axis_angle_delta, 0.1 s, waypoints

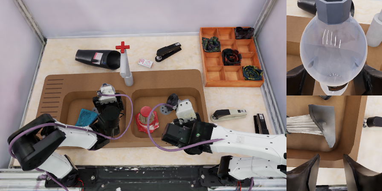R 158 -178 112, 71 -11 -69, 16 -93 32, 42. L 314 155 118, 98 18 -11, 19 -98 1, 56. Camera -167 -31 964, 49 4 -87, 0 -100 -5

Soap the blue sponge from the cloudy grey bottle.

right position: 0.0 0.0 0.0; rotation: 0.18 -0.98 0.05 0.2; gripper: 4.2
left position: -0.9 1.0 0.5; rotation: 0.10 0.99 0.05 7.2; gripper: 4.5
